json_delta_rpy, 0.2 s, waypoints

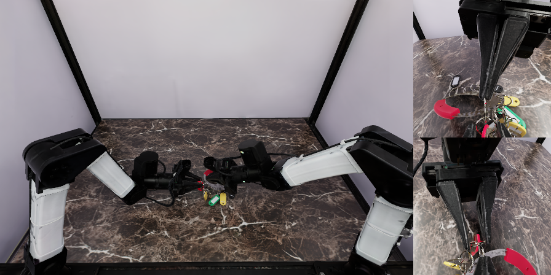R 270 -12 92, 24 84 -49, 96 -15 22, 2. L 272 29 70, 10 -98 -20, -99 -8 -10, 19. Camera -171 2 656, 76 0 -65, -1 -100 0

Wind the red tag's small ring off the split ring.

{"right": {"position": {"x": -1.0, "y": 1.4, "z": 1.8}, "rotation": {"roll": 0.5, "pitch": -0.2, "yaw": 0.1}, "grip": 0.00}, "left": {"position": {"x": 0.2, "y": -1.9, "z": 2.9}, "rotation": {"roll": -0.8, "pitch": -1.0, "yaw": -0.1}, "grip": 0.20}}
